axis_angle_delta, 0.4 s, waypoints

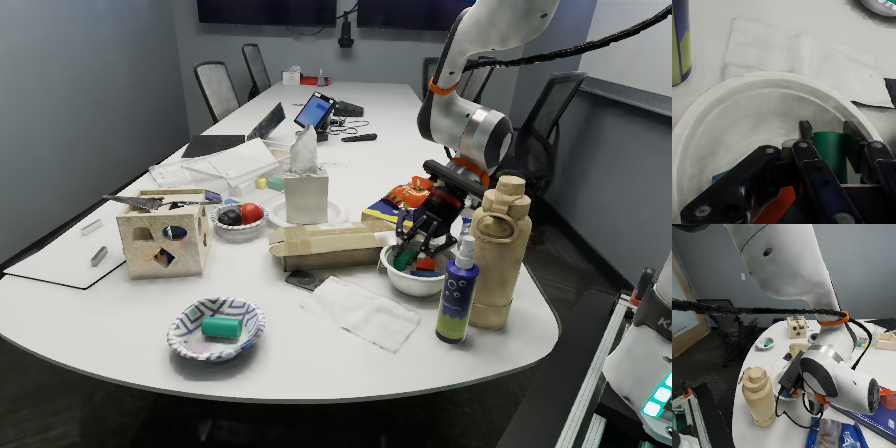R 423 -25 64, 7 79 -61, 95 13 28, 28. Camera 71 567 467, 60 -66 -44, -73 -68 3

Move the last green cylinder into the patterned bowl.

position: -0.3 0.3 0.4; rotation: 0.96 0.25 -0.09 0.4; gripper: 0.0
